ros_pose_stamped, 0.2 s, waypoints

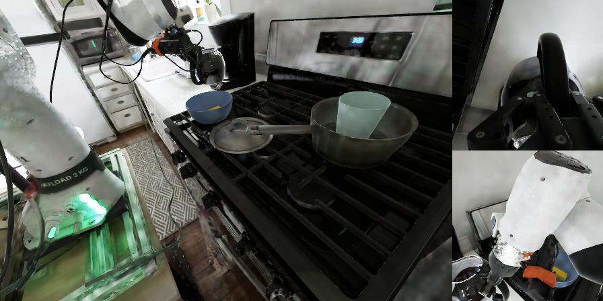R 504 332 166, 45 21 -87, -42 91 0, 25. Camera 157 -472 356, 36 70 -62, 83 -55 -13
pose: {position: {x: 0.5040, y: 0.3323, z: 0.1662}, orientation: {x: -0.208, y: 0.944, z: 0.056, w: 0.251}}
gripper: {position: 0.0249}

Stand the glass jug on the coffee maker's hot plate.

pose: {position: {x: 0.5208, y: 0.3434, z: 0.1612}, orientation: {x: -0.203, y: 0.944, z: 0.054, w: 0.254}}
gripper: {position: 0.0003}
